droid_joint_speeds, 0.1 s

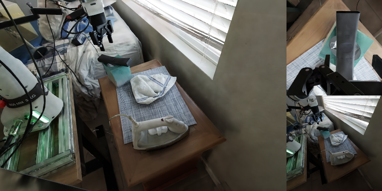R joints 11 -6 20 -157 3 151 75, 339 200 231, 0 0 -100, 72 70 0, 74. Camera 295 -503 582, 17 65 -75, 91 -38 -13

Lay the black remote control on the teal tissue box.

done
